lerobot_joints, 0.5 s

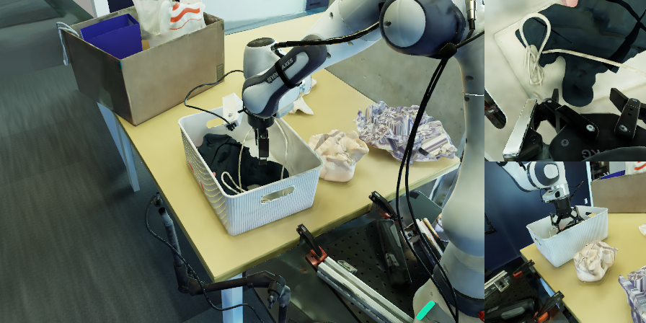R joints 3 28 10 -114 -8 140 131, 591 126 112, -2 -2 -100, 92 -40 -1, 88. Camera -217 604 878, 68 -35 -65, -46 -89 0
{"j1.pos": 2.9, "j2.pos": 28.1, "j3.pos": 9.7, "j4.pos": -113.7, "j5.pos": -8.4, "j6.pos": 139.6, "j7.pos": 131.2, "grip.pos": 99}

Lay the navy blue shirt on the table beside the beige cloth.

{"j1.pos": 4.5, "j2.pos": 37.6, "j3.pos": 7.6, "j4.pos": -112.7, "j5.pos": -9.9, "j6.pos": 149.4, "j7.pos": 132.8, "grip.pos": 99}
